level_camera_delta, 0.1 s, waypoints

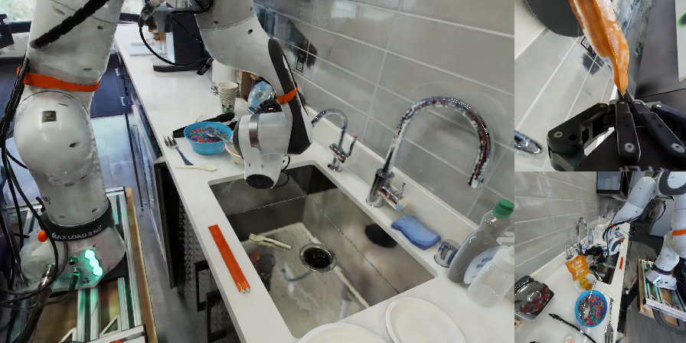R 98 374 949, 18 -20 96, -72 -69 -1, 2. Camera 609, 4 55 83, 100 -7 0

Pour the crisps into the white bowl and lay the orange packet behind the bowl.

R526496521485516536498
